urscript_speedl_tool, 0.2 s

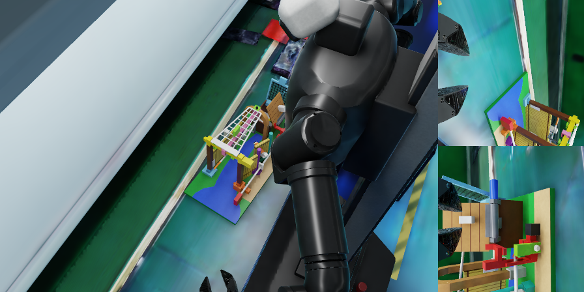R 251 1115 903, -69 56 47, -57 -1 -82, 20. L -11 1189 370, -22 42 88, 91 -25 35, 39. Camera 1265, 0 83 56, 100 0 0

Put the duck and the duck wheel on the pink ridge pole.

speedl(in_tool([0.000, 0.000, 0.000, 0.00, 0.00, 0.00]), a=5) # right
rq_move(199) # right
speedl(in_tool([-0.016, -0.078, -0.108, 0.43, 0.11, -0.37]), a=5) # left
rq_move(144) # left
